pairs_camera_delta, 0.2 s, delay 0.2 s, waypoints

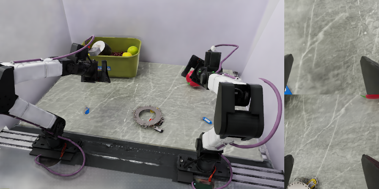R 234 -84 925, -8 -26 96, 88 43 19, 87. L -203 -71 965, 40 2 92, 92 2 -40, 87. Camera 705, 0 -78 -62

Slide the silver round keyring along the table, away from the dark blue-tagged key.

R: position x=+16 y=-13 z=+6 rotation rx=+0.3 ry=+5.0 rz=+6.6 grip=+1 | L: position x=-40 y=-43 z=+9 rotation rx=+9.1 ry=-1.3 rz=-21.0 grip=+1
